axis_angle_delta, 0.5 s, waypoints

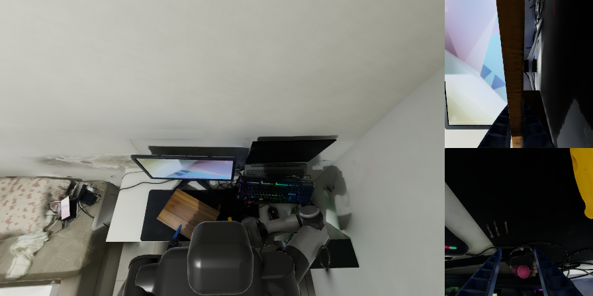R 254 -199 72, 38 -11 -92, 24 97 -2, 44. L 204 202 83, 95 -31 0, 0 0 -100, 11. Camera 76 -38 1239, 48 -1 -87, -2 -100 0

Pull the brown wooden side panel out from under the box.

right position: 6.3 17.4 11.2; rotation: 0.33 0.90 -0.27 23.3; gripper: 4.5
left position: 0.0 0.0 0.0; gripper: 0.0
